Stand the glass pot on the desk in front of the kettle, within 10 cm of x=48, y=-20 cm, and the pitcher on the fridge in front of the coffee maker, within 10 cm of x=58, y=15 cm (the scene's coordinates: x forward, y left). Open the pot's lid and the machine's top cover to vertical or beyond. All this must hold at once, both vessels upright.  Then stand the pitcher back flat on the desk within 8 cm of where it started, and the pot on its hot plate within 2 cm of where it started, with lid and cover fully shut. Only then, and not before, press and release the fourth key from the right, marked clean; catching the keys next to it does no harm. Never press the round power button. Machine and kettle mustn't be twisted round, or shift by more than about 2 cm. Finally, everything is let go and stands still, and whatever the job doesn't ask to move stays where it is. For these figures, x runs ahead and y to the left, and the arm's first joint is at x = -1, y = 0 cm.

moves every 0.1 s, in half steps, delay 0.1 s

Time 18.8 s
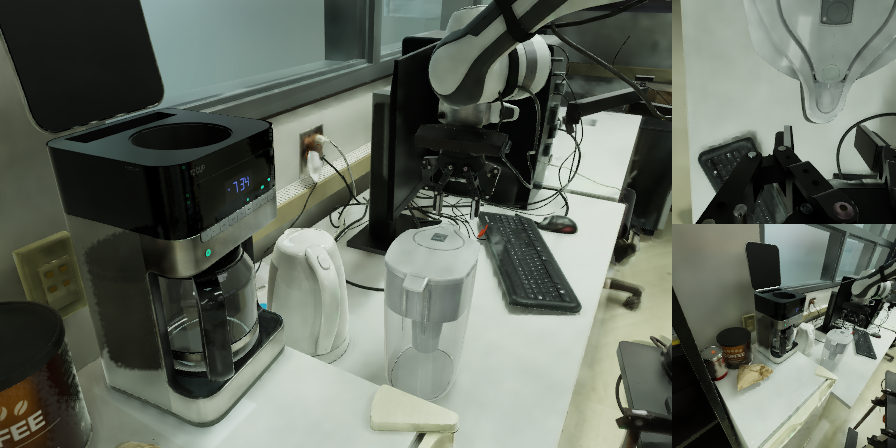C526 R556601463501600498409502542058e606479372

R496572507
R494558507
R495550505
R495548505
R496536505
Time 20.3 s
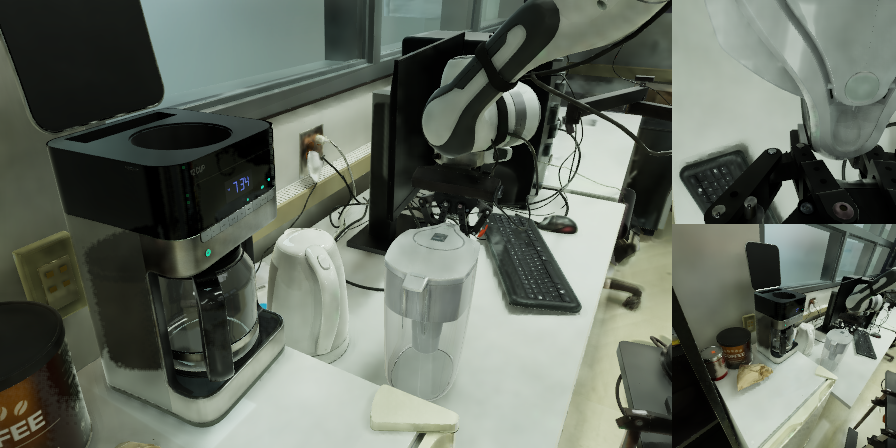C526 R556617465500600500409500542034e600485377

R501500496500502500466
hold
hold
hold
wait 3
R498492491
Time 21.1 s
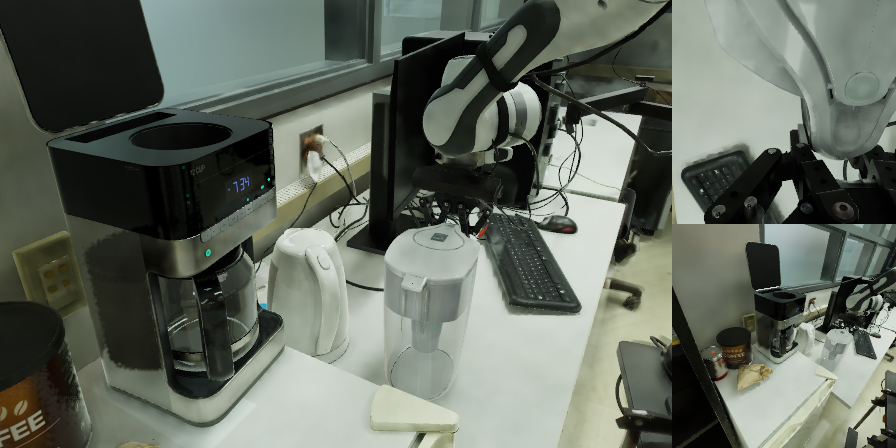C526 R556617465500600500410500543034e600485377

R498484485500498500490
R501484482500494500490
R503484476500492500490
R503484474498488499490
R504486470499484498490
R506486471499482498490
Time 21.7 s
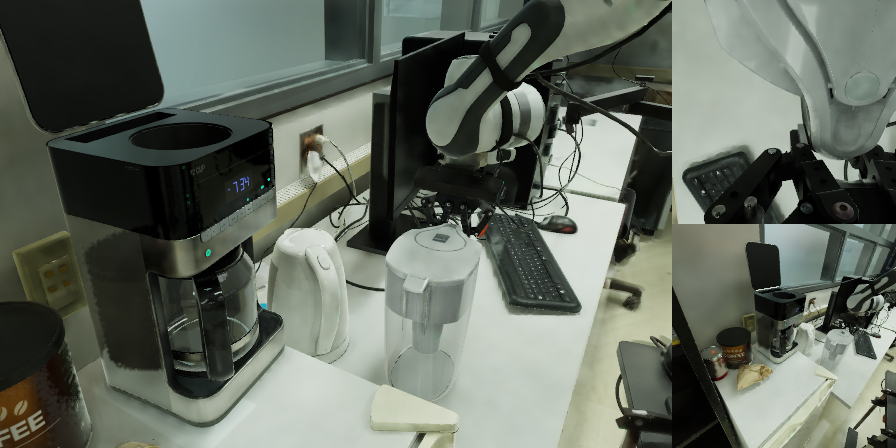C526 R556616463499600500410499543035e601484376

R508484471499480498490
R513484470499480498490
R515486471499478498490
R516486471499478498490
R516486471499478496490
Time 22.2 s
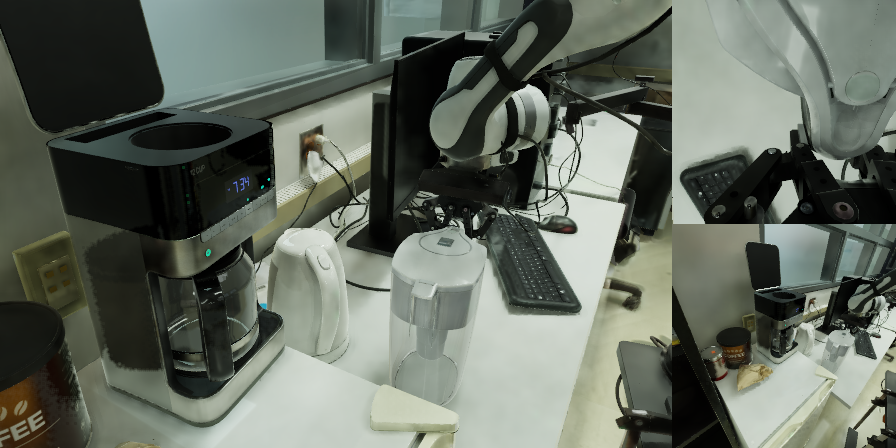C526 R556616460499600500408499538035e602483375

R518486472499478496490
R518486472499478496490
R518486472499478496490
R518486474499476496490
R518486474499476496490
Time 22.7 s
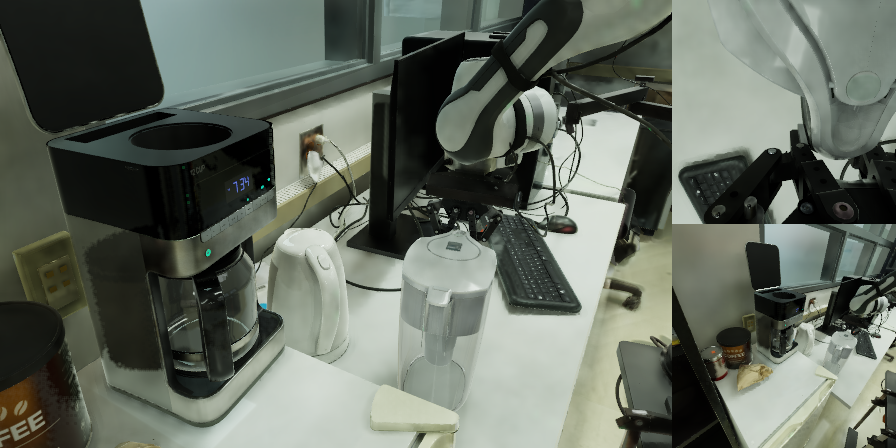C526 R558616457499600501405499533035e604481373

R518486474499476498490
R520486474499478498490
R520486474499478496490
R520486474499478496490
R520486474499478496490
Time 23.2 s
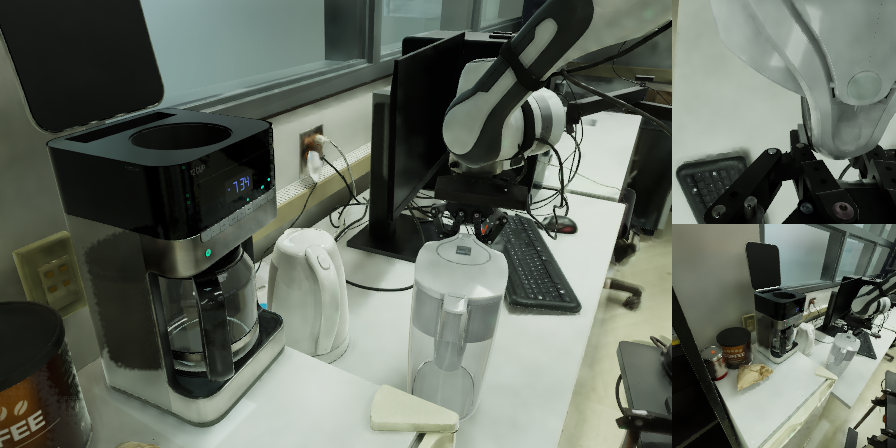C526 R559616454499600501403499526035e605479372

R519486476499478498490
R519486476499478498490
R516486482499480496490
R515486485499484496490
R512486489499486496490
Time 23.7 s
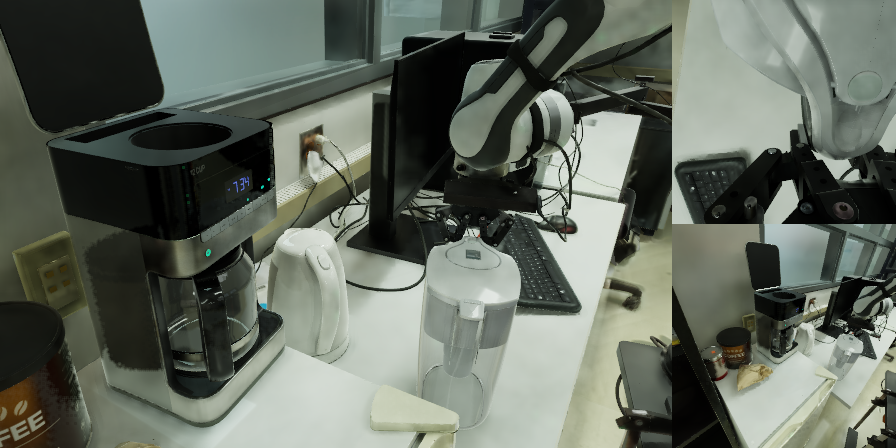C526 R561616451499600501402499521035e607478371

R510486493499486498490
R508486494499488498490
R508486494499488498490
R507486496499490498490
R507486498499492498490
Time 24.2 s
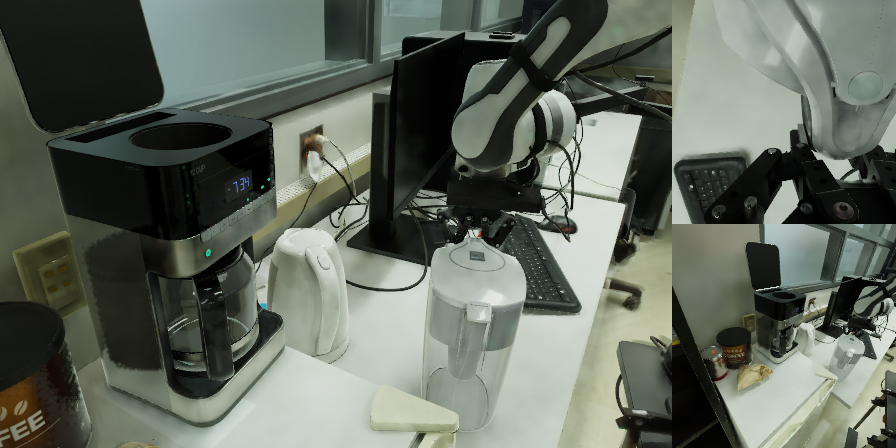C526 R561616450499600500401499517034e607477370

R506488500
R506490502
R503492503
R501494504
R498496506
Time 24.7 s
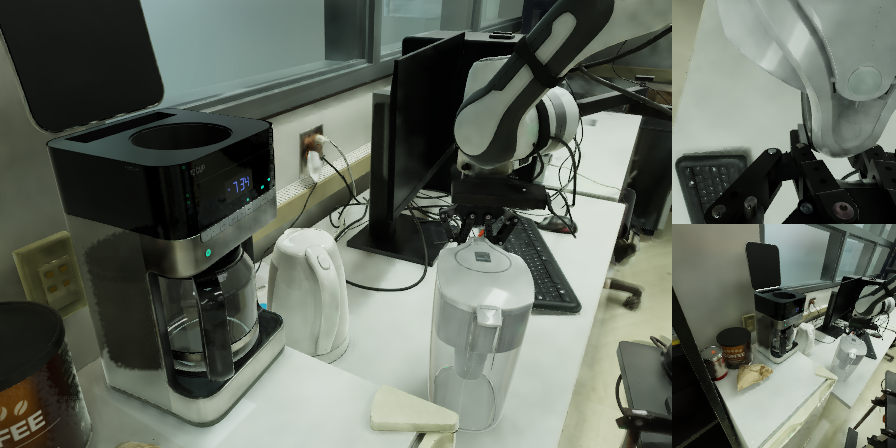C526 R562615450500600500401500514034e608477370

R496498505
R496498505
R496498505
R499506504
R500514500
R500514500
R500514500
R500514500
R500514500
R500514500502500501524
R500514500502500501524
R500514500502500501524
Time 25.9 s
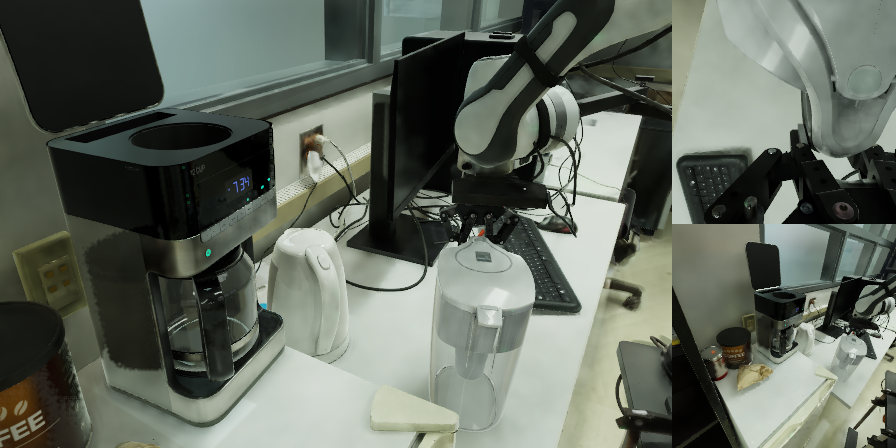C526 R563615449501600499401501514038e608477370

R500512500502500501517
R498510501500500500509
R495506503
R495504503
R495502503
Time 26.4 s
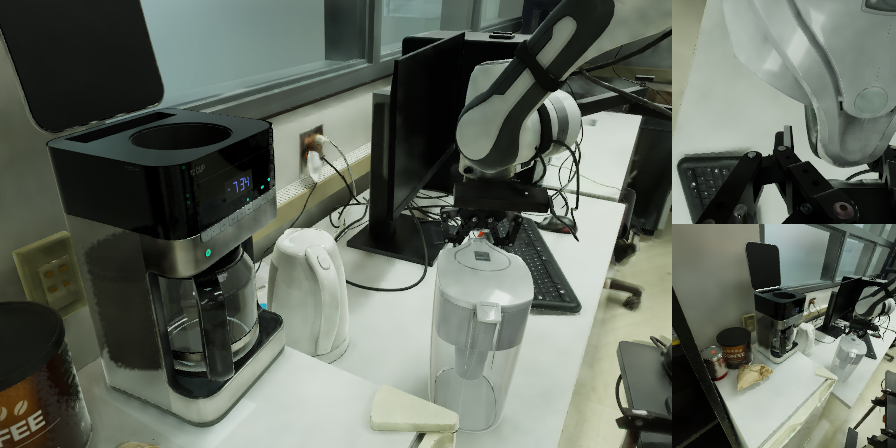C526 R563616449501600500401501514058e608477370

R493500502
R493500502
R493498502
R495500503
hold
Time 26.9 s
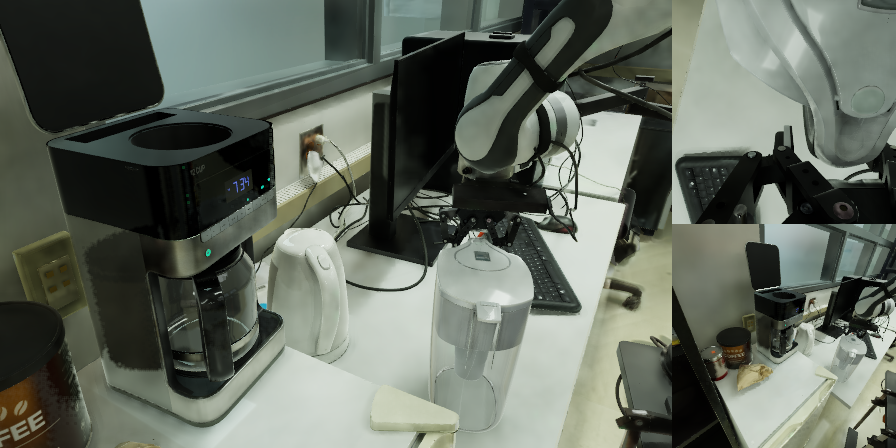C526 R563616449501600500401501514058e607477370

hold
R502464499
R502428499
R502402494499494498500
R504384487499486498500
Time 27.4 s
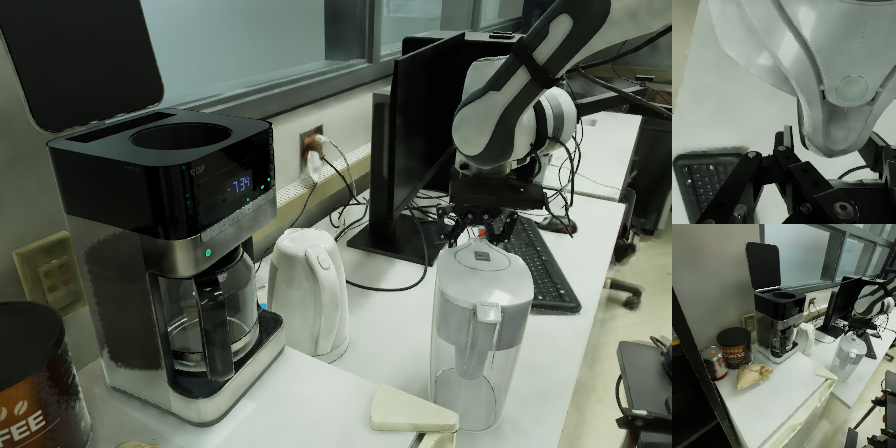C526 R561614451500600500401500514058e608477369

R504394478498476493500
R504414472496466491500
R502432470497460489500
R502446471498456487500
R498456477496454484478
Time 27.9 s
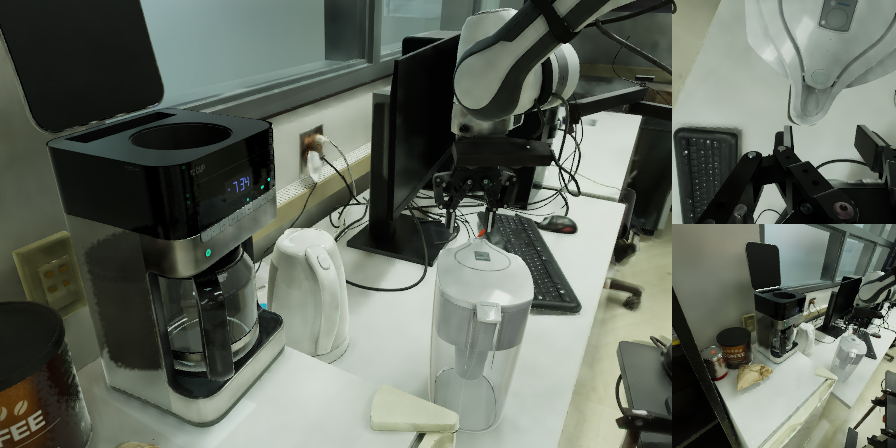C526 R558599449502600499400502496058e613472364

R497462480496454484478
R493472488493452481481
R491482495492450477490
R489490501493450475500
R485500508493450473500
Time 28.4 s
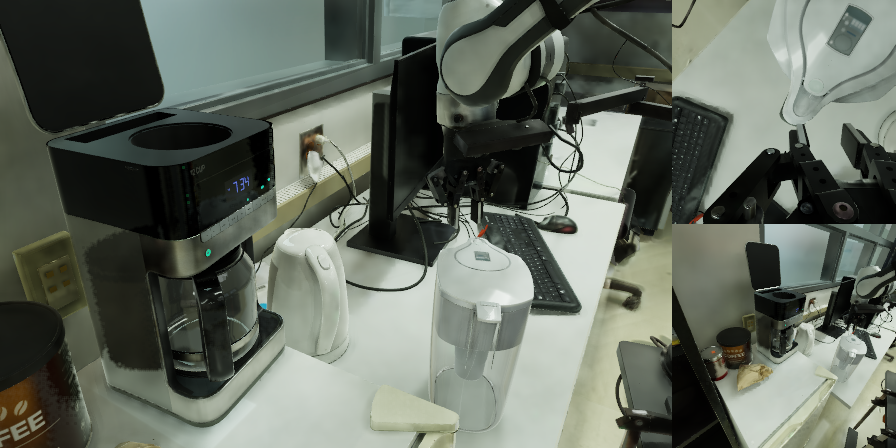C526 R555594446510599497406509466036e612472363

R484506512493450473500
R483506516491450473500
R483504516491450473500
R482502518494450471500
R482500518494450471500
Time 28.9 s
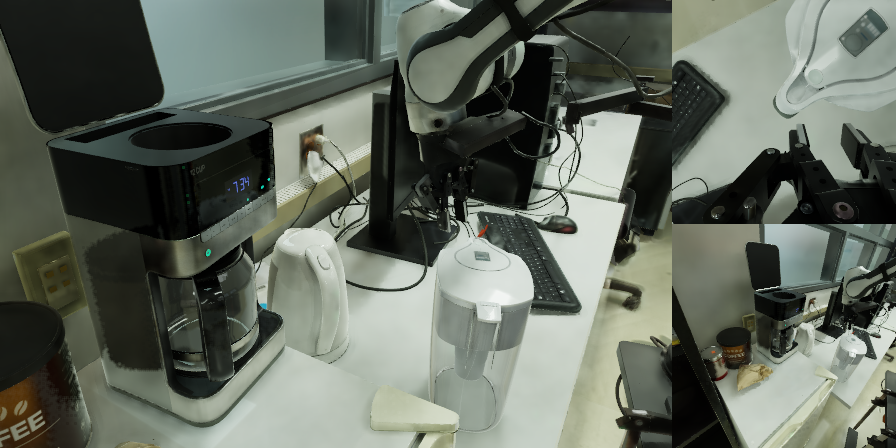C526 R551595446524597497423517438036e605477366

R482500518494450471500
R484500520491450473500
R486502521491450473500
R495510526483456472500
R503518526477460473500
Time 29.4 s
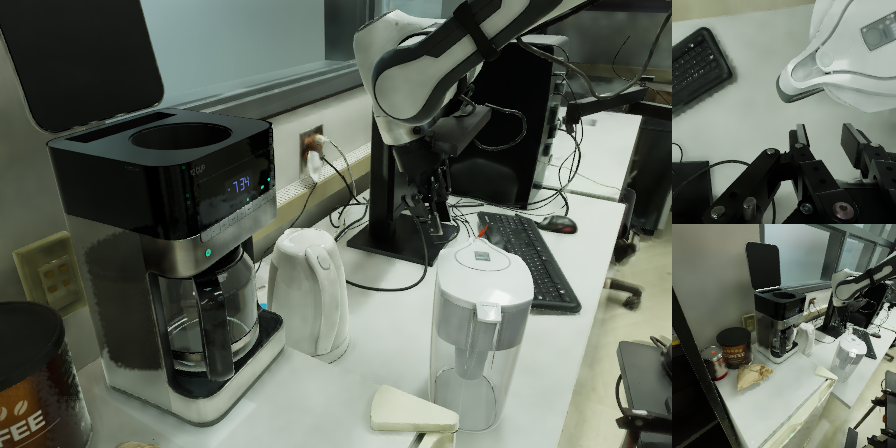C526 R546596447537593500450520416036e598483370

R508528531471464471500
R510534536468466472500
R512536539466468472500
R512538539465470471500
R510534538466472474500
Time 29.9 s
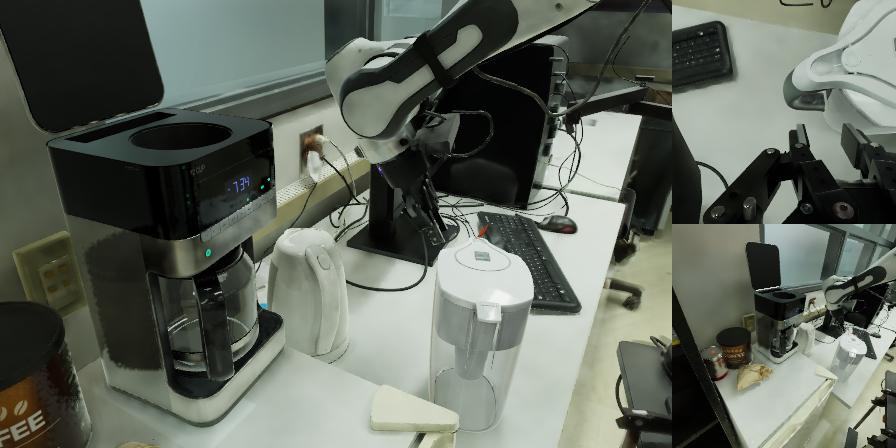C526 R547603449553584490475504403036e589496377

R508528538471476477500
R507522535477478479500
R506510531486486484500
R504506528489488487500
R505502526489488487500
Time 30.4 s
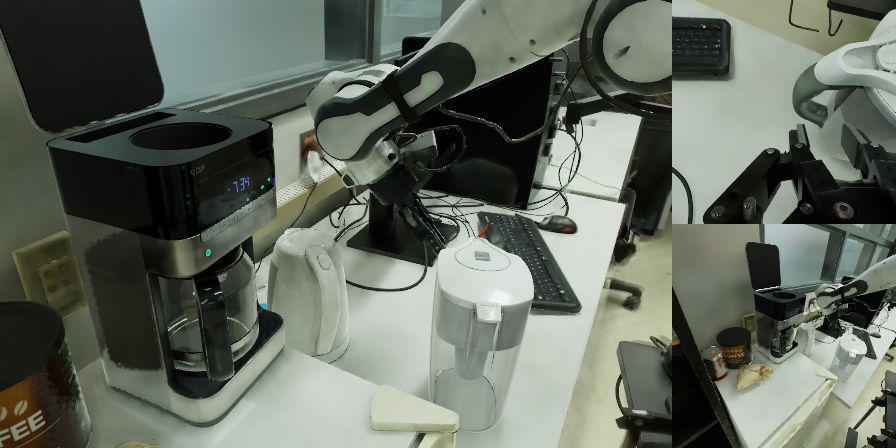C526 R548609451562577484487489401036e583510383

R507502525489488487500
R509506526488486484500
R509506526491488487500
R508504523497492489500
R507498521500496492500
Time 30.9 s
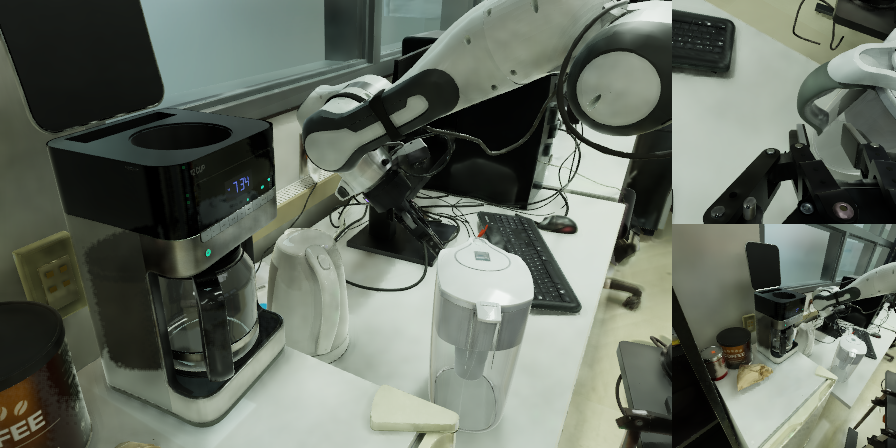C526 R548611452567572482494480402036e581520386

R507492519502498494500
R508486517504500495500
R510486515505500495500
R507490512
R505494505
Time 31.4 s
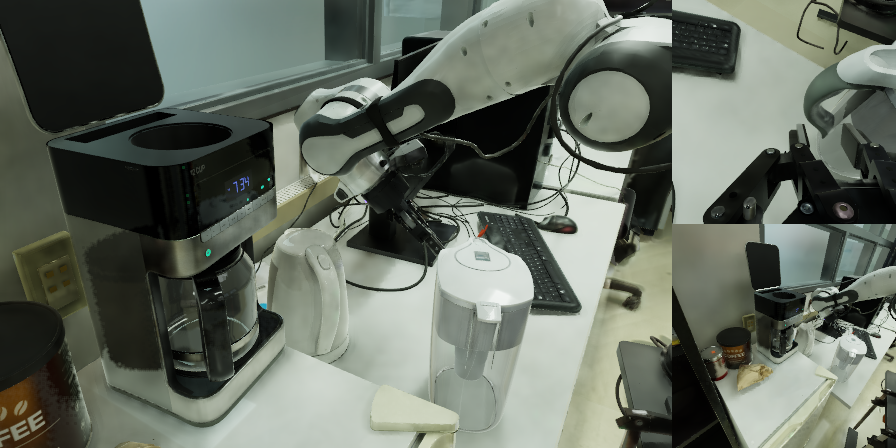C526 R548611454569570482495480402036e580524387

hold
hold
hold
hold
hold
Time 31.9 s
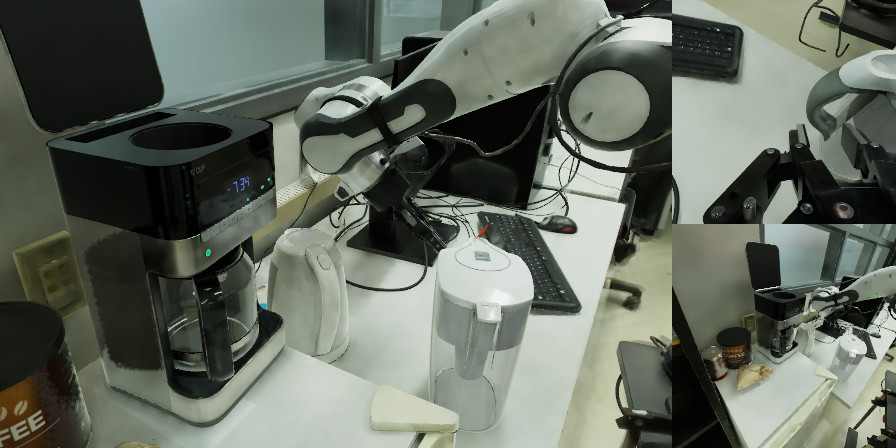C526 R549610455569570483495481402036e580524387

hold
hold
hold
R513522491
R525546484500502500500
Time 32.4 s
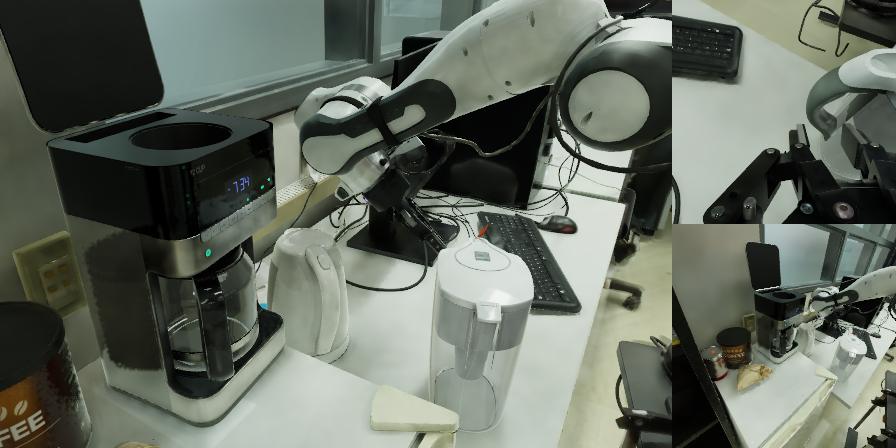C526 R549610455570570483494481402036e580524387

R535562481
R541568479
R547554482
R549536487
R548516491
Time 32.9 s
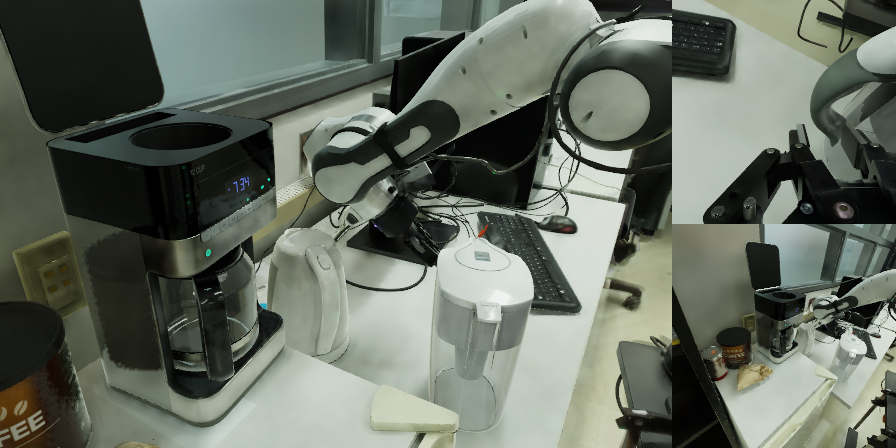C526 R555623452571568482493481402036e581523388

R546504492
R544496492
R542492491
R533490493
R523490494
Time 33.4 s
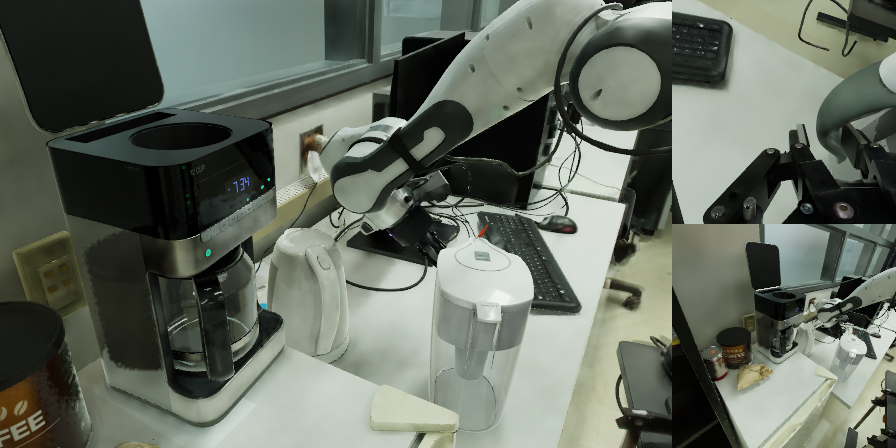C526 R561625452571568482493481402036e583519388

R516490496
R511490499
R509492498501500504464
R508492500501500504464
R509492498501500502467
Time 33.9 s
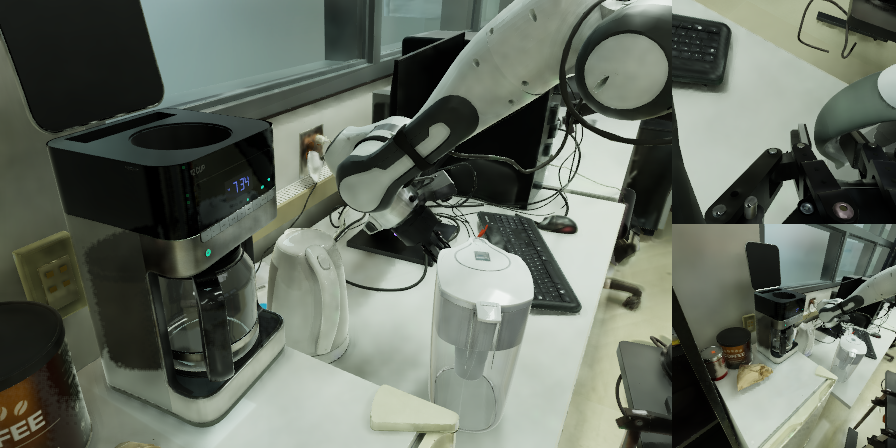C526 R562625451570569482493481402029e584516387

R509494498501500502476
R506496500500500500480
R506498500500500500480
R504498501501500498480
R504498501
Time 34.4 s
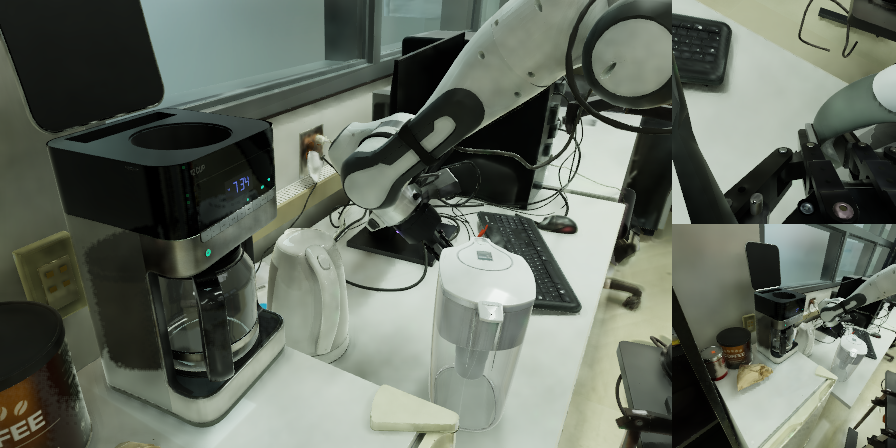C526 R563624451569570482494481402021e584513387

hold
hold
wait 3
R498478499
R498458499
R497430495
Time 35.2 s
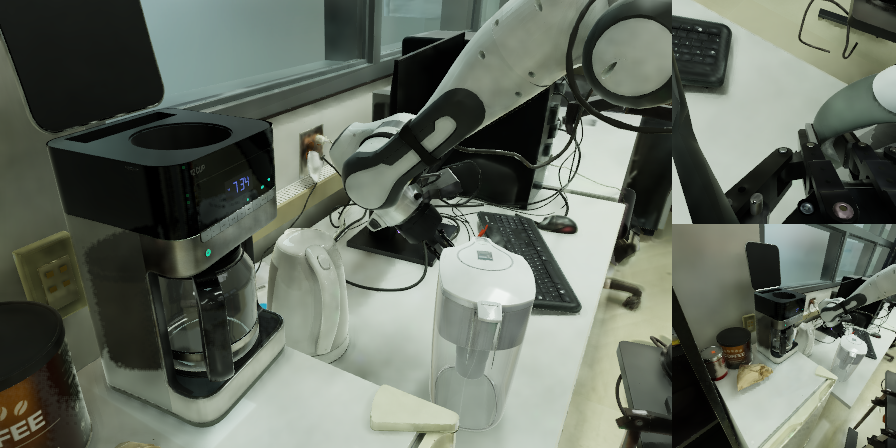C526 R563624451569570483494482402021e585513387

R497404489
R497380480
R500362471492500498490
R502354465492498498490
R502354463490498499490
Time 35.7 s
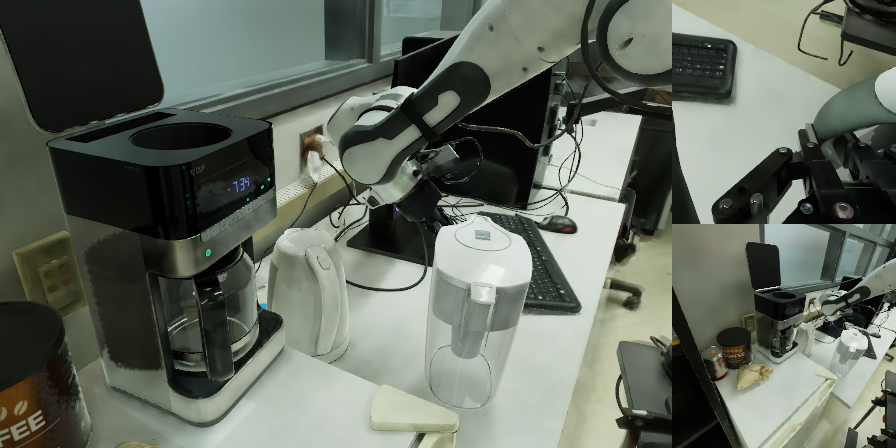C526 R562611452569571484492485401021e586507384

R505390466490496499490
R508426473490496499490
R509456477490494499490
R509474482488494497490
R506478485488494497490
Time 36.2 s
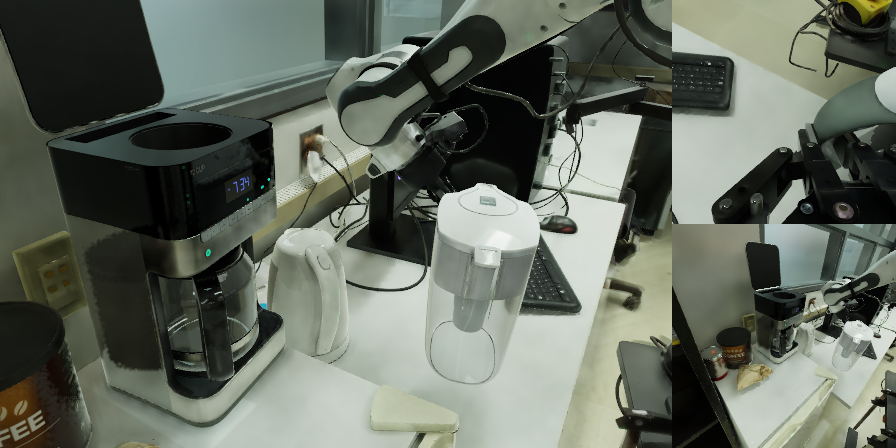C526 R562598449568571484491486401021e589499381

R503476488490494499490
R501476490492496500490
R498478493494496500490
R497484495
R496492499
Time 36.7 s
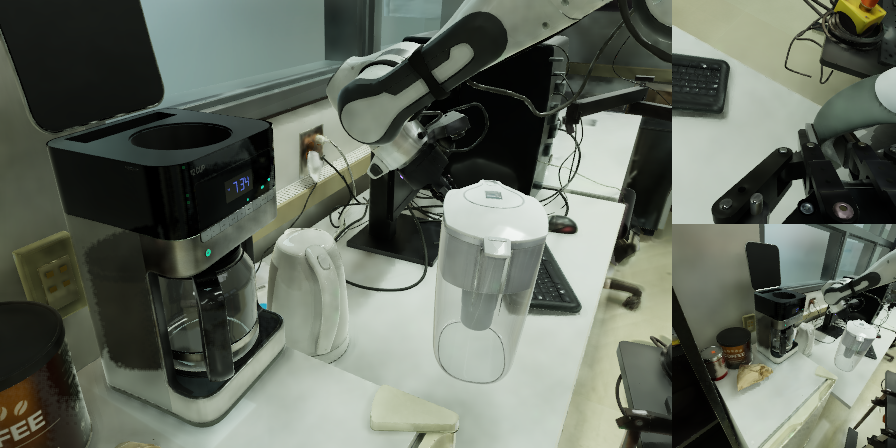C526 R563596447570570482493482402021e589498380

hold
R498504501
R499506502
R499504504
R499504504
R500482479500518500490
R499458454498534499490
R494440427498548501490
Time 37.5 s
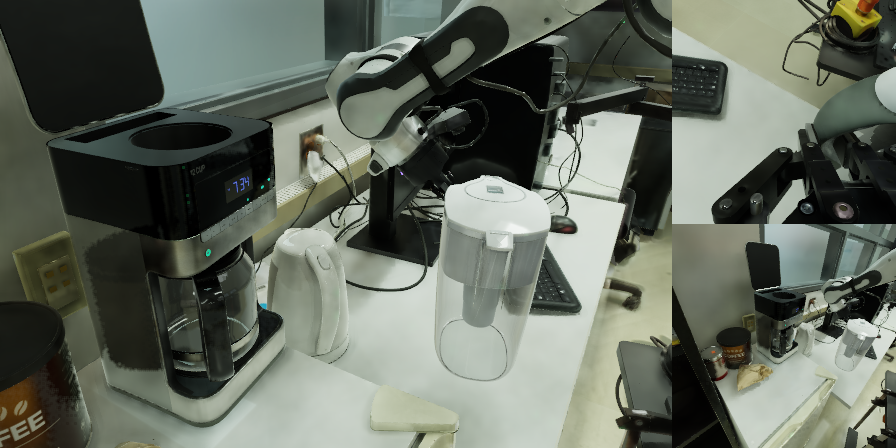C526 R563594446570569480491481402021e589497380

R485428413499556504490
R479434405499554504490
R477446400501548504490
R477462398501544504490
R477478392501540502490
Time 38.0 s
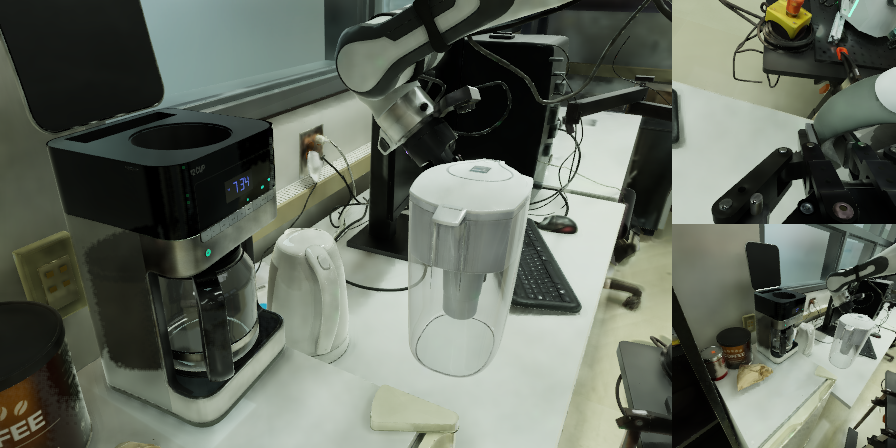C526 R561583432561568461465479409021e593493378

R476488387502536501490
R473494382502534501490
R479496407502526501490
R478498410503526503490
R476500410503530505490
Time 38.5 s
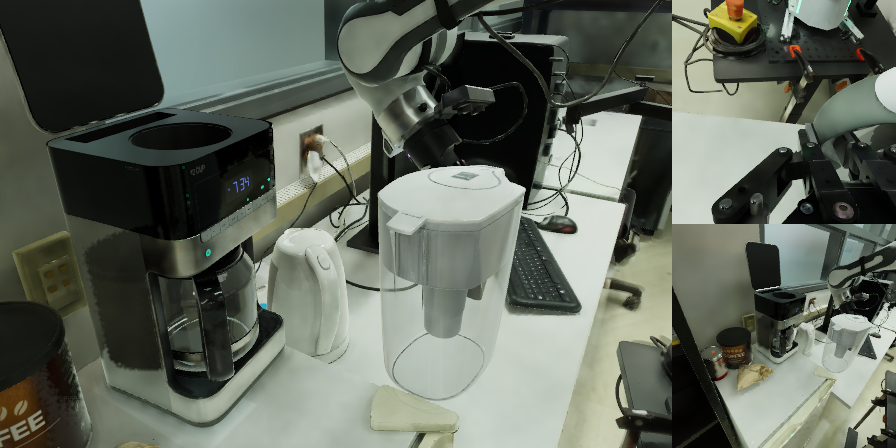C526 R557580415555567451450479416021e595487373

R470502402505534505490
R473502420505528505490
R472502417507528506490
R469500412507530506490
R463502402504534507490
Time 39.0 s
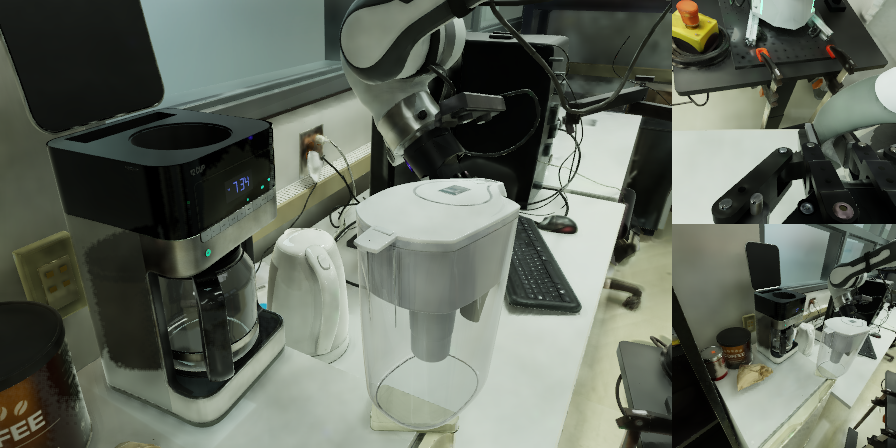C526 R553580401550566444441479422021e598482369

R471500421504528507490
R469500418505530505490
R466500415507534506490
R458500405507538506490
R466498424505532505490
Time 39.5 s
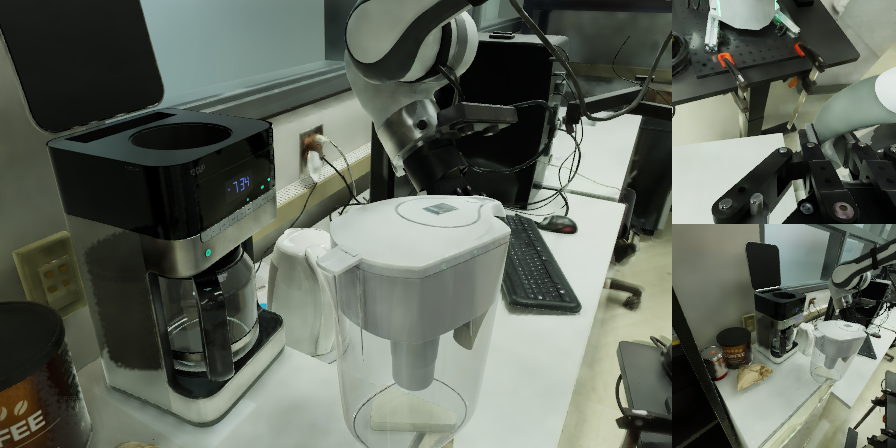C526 R549580386543567439432480430021e601478364

R462496421505534505490
R458498420505538505490
R450498411505544505490
R458498428505538505490
R456496427505540505490
